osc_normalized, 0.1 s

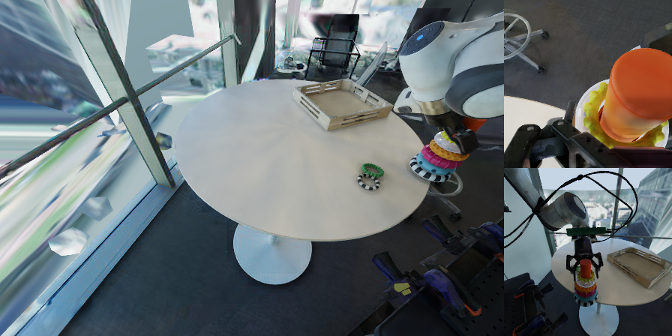R 396 -181 114, -35 -61 -71, -87 50 0, 83. Camera 282 521 461, 61 -33 -72, -48 -88 1

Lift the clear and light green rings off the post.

[0.000, 0.001, 0.082, 0.000, 0.000, 0.000, 0.03]
